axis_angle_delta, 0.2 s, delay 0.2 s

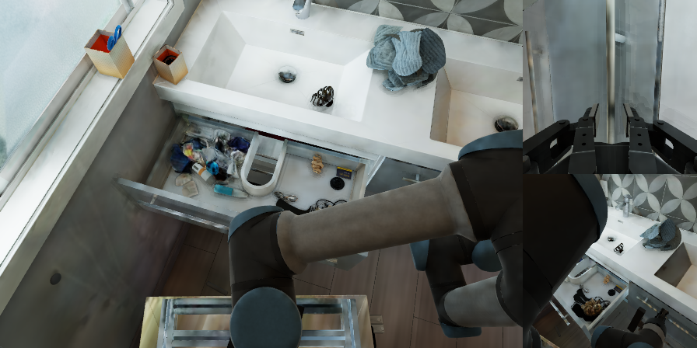R 514 -401 -106, 78 9 -61, 62 0 79, 28. Camera -12 -7 814, 41 15 -90, 31 -95 -2

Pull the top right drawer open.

position: -0.5 0.0 -0.3; rotation: 0.72 -0.69 -0.01 0.5; gripper: 1.5
